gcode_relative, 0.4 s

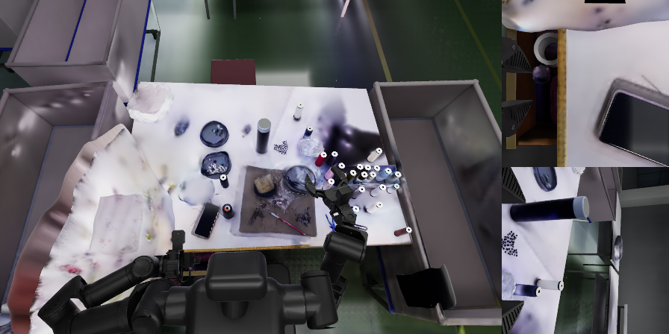R 478 -336 487, 93 27 -26, 28 -96 0, 108. L 148 213 261, 4 0 -100, 0 -100 0, 34. Camera 64 -36 1487, 39 -2 -92, -4 -100 1

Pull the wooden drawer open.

T2 G91 G1 X-10.5 Y1.1 Z-4.3 A0.1 B1.8 C0.3 S33.1
